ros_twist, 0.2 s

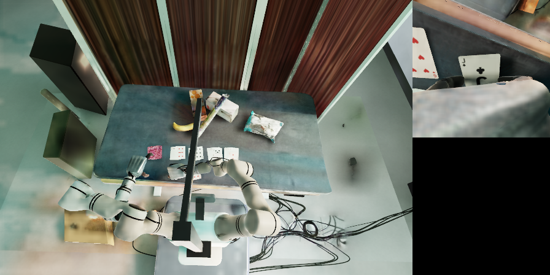R 341 162 21, 22 6 -97, -32 95 -2, 53, tips -22 88 134, -32 132 144, -31 81 87, -46 85 74, -65 86 72. L 324 295 161, 30 -44 -85, 90 -18 41, 100, tips 8 67 148, 18 157 145, 23 83 92, 38 90 76, 56 92 67. Camera -116 -47 1329, 47 3 -88, 3 -100 -2

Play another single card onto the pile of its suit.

right_twist: {linear: {x: 0.003, y: -0.002, z: 0.003}, angular: {x: 0.00, y: 0.00, z: 0.00}}
right_gripper: {position: 0.043}
right_thumb: {thumb_x: 0.000, thumb_y: 0.000, thumb_z: 0.000}
right_index: {index_x: 0.000, index_y: 0.000, index_z: 0.000}
right_middle: {middle_x: 0.000, middle_y: 0.000, middle_z: 0.000}
right_ring: {ring_x: 0.000, ring_y: 0.000, ring_z: 0.000}
right_little: {little_x: 0.000, little_y: 0.000, little_z: 0.000}
left_twist: {linear: {x: 0.000, y: 0.000, z: 0.000}, angular: {x: 0.00, y: 0.00, z: 0.00}}
left_gripper: {position: 0.100}
left_thumb: {thumb_x: 0.000, thumb_y: 0.000, thumb_z: 0.000}
left_index: {index_x: 0.000, index_y: 0.000, index_z: 0.000}
left_middle: {middle_x: 0.000, middle_y: 0.000, middle_z: 0.000}
left_ring: {ring_x: 0.000, ring_y: 0.000, ring_z: 0.000}
left_little: {little_x: 0.000, little_y: 0.000, little_z: 0.000}
